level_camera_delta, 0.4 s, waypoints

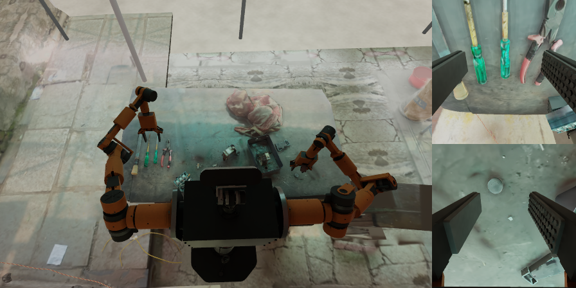R 439 1250 477, 0 100 0, -98 0 20, 49. L -378 1229 650, 1 94 -35, 100 1 4, 71. Camera 1322, -1 89 46, 100 1 0

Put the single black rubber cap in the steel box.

R514503494500504499499 L502502499500501500501
